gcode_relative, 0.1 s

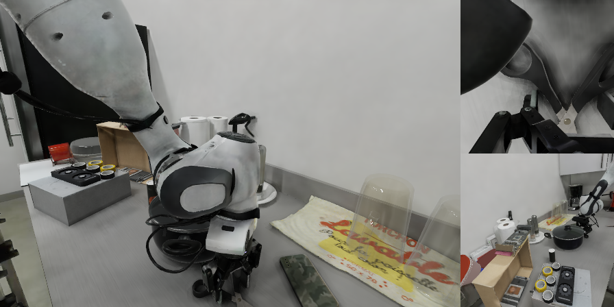R 548 -347 12, 0 0 -100, 98 -18 0, 61. Camera 270 -605 441, 68 67 -30, 71 -70 3

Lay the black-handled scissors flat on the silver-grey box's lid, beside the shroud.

G91 G1 X0.0 Y0.0 Z0.0 A0.0 B0.0 C0.0 S20.4
